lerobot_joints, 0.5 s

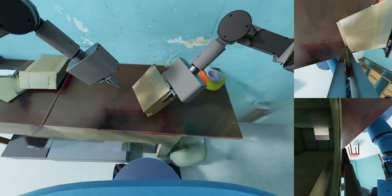R joints 15 74 -70 -56 -74 -63, 418 -71 119, -22 55 -81, -93 -37 0, 2. L joints -27 63 -83 -121 72 -55, 450 110 170, 0 -53 -85, -1 -85 53, 0. Base. Head 0 57. Camera 148 0 545, 54 0 -84, -1 -100 0
{"right_j1.pos": 14.8, "right_j2.pos": 73.7, "right_j3.pos": -69.6, "right_j4.pos": -55.6, "right_j5.pos": -73.7, "right_j6.pos": -62.6, "right_grip.pos": 3, "left_j1.pos": -26.9, "left_j2.pos": 62.6, "left_j3.pos": -83.1, "left_j4.pos": -120.8, "left_j5.pos": 71.6, "left_j6.pos": -54.7, "left_grip.pos": 0, "forward.pos": 0.0, "left.pos": 0.0, "turn_left.pos": 0.0, "pan.pos": 0.0, "tilt.pos": 57.4}

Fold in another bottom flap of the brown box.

{"right_j1.pos": 19.4, "right_j2.pos": 90.7, "right_j3.pos": -53.9, "right_j4.pos": -62.7, "right_j5.pos": -87.2, "right_j6.pos": -70.5, "right_grip.pos": 0, "left_j1.pos": -26.9, "left_j2.pos": 62.6, "left_j3.pos": -83.1, "left_j4.pos": -120.8, "left_j5.pos": 71.6, "left_j6.pos": -54.7, "left_grip.pos": 0, "forward.pos": -0.1, "left.pos": 0.0, "turn_left.pos": 0.0, "pan.pos": 0.0, "tilt.pos": 57.4}
